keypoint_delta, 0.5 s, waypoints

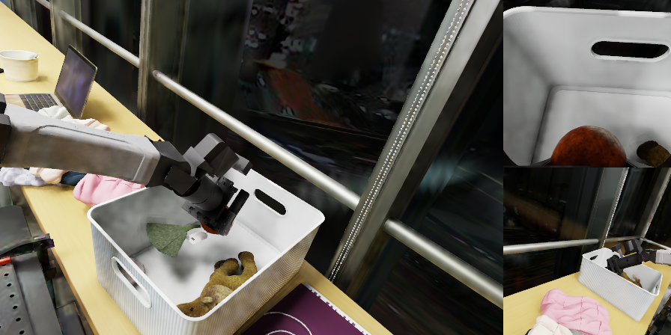R 16 472 561, 43 67 61, 81 1 -58, 60. Camera 551, 10 48 87, 98 -21 0

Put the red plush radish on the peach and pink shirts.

R499476498536493481470493528
